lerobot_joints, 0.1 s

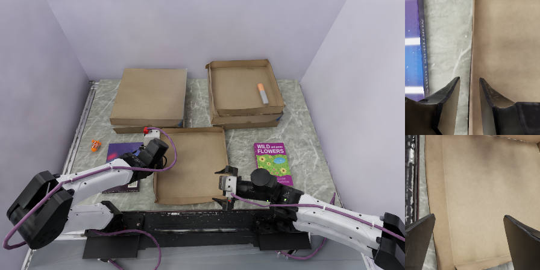R joints 57 37 9 6 -17 -27, 114 -64 106, 23 91 -35, 94 -11 33, 87. L joints -40 73 31 -16 -27 -34, 242 178 45, 65 4 -76, 3 -100 -2, 24. Camera -122 7 858, 51 -3 -86, -2 -100 2
{"right_j1.pos": 57.1, "right_j2.pos": 37.1, "right_j3.pos": 8.8, "right_j4.pos": 6.4, "right_j5.pos": -17.3, "right_j6.pos": -27.5, "right_grip.pos": 99, "left_j1.pos": -40.2, "left_j2.pos": 73.4, "left_j3.pos": 31.0, "left_j4.pos": -15.7, "left_j5.pos": -27.0, "left_j6.pos": -33.8, "left_grip.pos": 28}

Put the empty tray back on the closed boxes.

{"right_j1.pos": 57.4, "right_j2.pos": 45.1, "right_j3.pos": 6.6, "right_j4.pos": 14.1, "right_j5.pos": -21.4, "right_j6.pos": -31.6, "right_grip.pos": 100, "left_j1.pos": -39.3, "left_j2.pos": 74.5, "left_j3.pos": 31.4, "left_j4.pos": -14.9, "left_j5.pos": -25.0, "left_j6.pos": -34.0, "left_grip.pos": 28}
